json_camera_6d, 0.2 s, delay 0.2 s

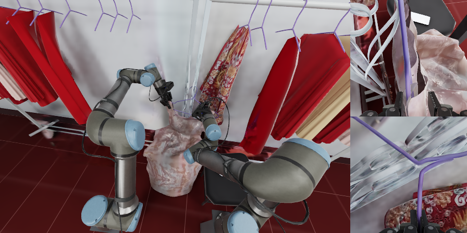R 184 -90 922, -5 -60 80, 52 -70 -48, 6. L -35 -79 994, 42 78 46, -37 61 -70, 35. Camera 1587, 3 -66 -75
{"right": {"position": [0.184, -0.090, 0.922], "rotation": [-0.851, -0.393, -0.350, 0.523, -0.701, -0.485], "gripper": 0.006}, "left": {"position": [-0.035, -0.079, 0.994], "rotation": [0.827, -0.124, -0.549, -0.370, 0.614, -0.697], "gripper": 0.035}}

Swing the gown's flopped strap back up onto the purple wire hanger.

{"right": {"position": [0.184, -0.090, 0.922], "rotation": [-0.850, -0.393, -0.351, 0.524, -0.701, -0.484], "gripper": 0.000}, "left": {"position": [-0.020, -0.078, 0.989], "rotation": [0.908, 0.031, -0.418, -0.347, 0.613, -0.709], "gripper": 0.000}}
